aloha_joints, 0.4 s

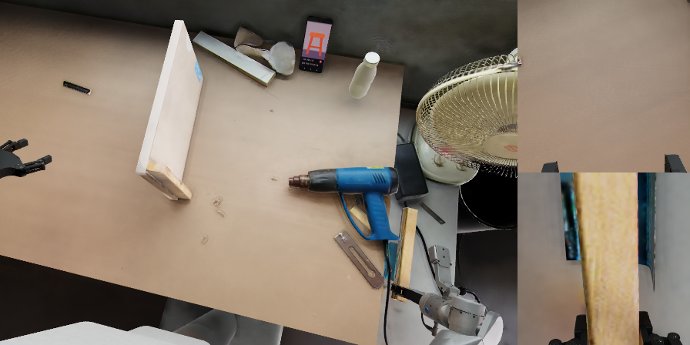R joints -11 34 22 -65 -13 49 57, 255 -520 84, 17 14 -97, -2 -99 -15, 32. L joints 29 31 -46 -110 -12 39 -58, 364 446 364, 76 -27 -59, -34 -94 -1, 72. Camera 205 -160 1057, 30 10 -95, 21 -98 -4
[0.498, 0.544, -0.803, -1.924, -0.206, 0.678, -1.020, 1.00, -0.185, 0.586, 0.380, -1.128, -0.230, 0.861, 0.991, 0.44]

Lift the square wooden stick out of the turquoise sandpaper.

[0.498, 0.544, -0.803, -1.924, -0.206, 0.678, -1.020, 1.00, -0.197, 0.598, 0.392, -1.138, -0.223, 0.859, 1.005, 0.00]
